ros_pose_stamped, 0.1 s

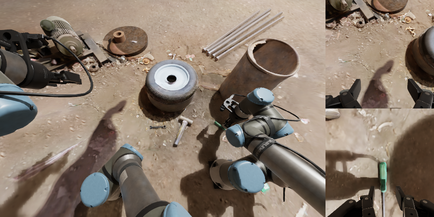R 272 -373 68, 0 0 -100, 67 -74 0, 43. L 371 365 416, 48 0 -88, 2 -100 1, 88. Camera 63 28 772, 44 -2 -90, -7 -100 -1
right_pose: {position: {x: 0.2716, y: -0.3729, z: 0.0676}, orientation: {x: -0.933, y: -0.359, z: 0.001, w: 0.001}}
right_gripper: {position: 0.0429}
left_pose: {position: {x: 0.3707, y: 0.3648, z: 0.4157}, orientation: {x: 0.968, y: 0.012, z: 0.249, w: 0.001}}
left_gripper: {position: 0.0876}

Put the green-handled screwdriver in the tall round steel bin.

right_pose: {position: {x: 0.2715, y: -0.3722, z: 0.0603}, orientation: {x: -0.934, y: -0.358, z: 0.001, w: 0.001}}
right_gripper: {position: 0.0432}
